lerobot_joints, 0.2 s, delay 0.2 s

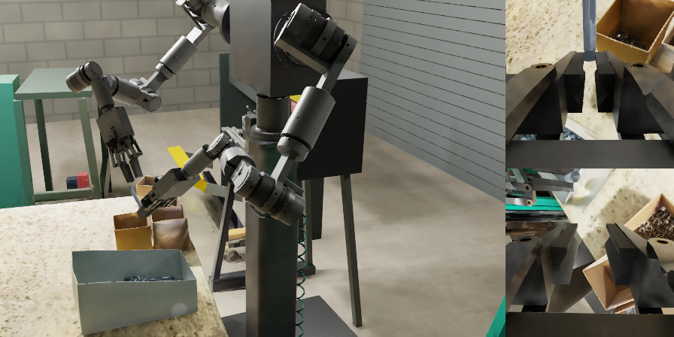R joints 138 -86 -98 -74 55 106 4, 477 -44 270, -19 53 -82, 58 -62 -53, 24. L joints 55 66 -6 -112 7 59 -52, 473 80 202, 47 -55 -69, -86 -48 -19, 8. Torso joints 212. Base. Camera 758 1610 889, -35 -87 -34, -93 37 0
{"right_j1.pos": 137.9, "right_j2.pos": -85.7, "right_j3.pos": -98.4, "right_j4.pos": -73.8, "right_j5.pos": 54.7, "right_j6.pos": 106.1, "right_j7.pos": 4.1, "right_grip.pos": 32, "left_j1.pos": 55.3, "left_j2.pos": 65.6, "left_j3.pos": -5.5, "left_j4.pos": -112.5, "left_j5.pos": 7.2, "left_j6.pos": 59.2, "left_j7.pos": -52.1, "left_grip.pos": 11, "t1.pos": 212.4, "forward.pos": 0.0, "left.pos": 0.0, "turn_left.pos": 0.0}

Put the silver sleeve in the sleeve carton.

{"right_j1.pos": 138.7, "right_j2.pos": -85.4, "right_j3.pos": -92.1, "right_j4.pos": -58.5, "right_j5.pos": 63.3, "right_j6.pos": 99.4, "right_j7.pos": -9.2, "right_grip.pos": 31, "left_j1.pos": 55.3, "left_j2.pos": 65.6, "left_j3.pos": -5.5, "left_j4.pos": -112.5, "left_j5.pos": 7.2, "left_j6.pos": 59.2, "left_j7.pos": -52.1, "left_grip.pos": 0, "t1.pos": 212.4, "forward.pos": -0.1, "left.pos": 0.0, "turn_left.pos": 0.0}
